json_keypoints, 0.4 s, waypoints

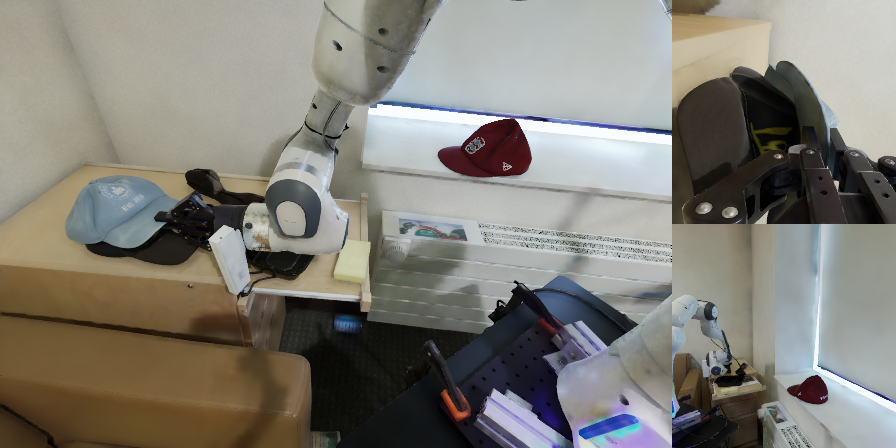R 645 393 97, 65 75 -9, 3 9 100, 9. Camera 81 410 506, 62 -46 -64, -55 -83 7
{"arm": {"points": [567.1, 302.8, 108.1, 644.7, 392.1, 83.1, 645.5, 394.7, 111.8]}}

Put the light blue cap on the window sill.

{"arm": {"points": [566.0, 301.6, 141.8, 644.0, 391.6, 124.5, 644.3, 393.0, 144.5]}}
